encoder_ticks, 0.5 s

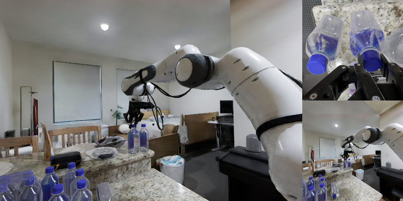R joints -13 35 2 -68 0 118 1, 780 -163 290, 25 -4 -97, 20 98 1, 30. Camera 30 413 444, 71 -70 1, -70 -71 -2
1900,2445,2067,1277,2044,3392,2059,30

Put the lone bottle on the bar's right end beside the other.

1905,2435,2059,1250,2040,3423,2063,0
